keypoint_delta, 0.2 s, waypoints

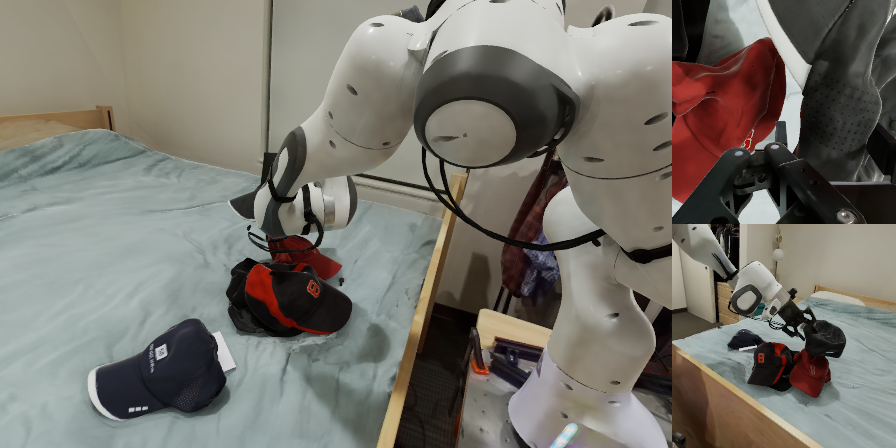R -69 352 871, -19 66 73, -3 -75 67, 60. Camera 565, 4 41 91, 100 -9 0

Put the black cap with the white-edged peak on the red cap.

R496501500499470527500529474
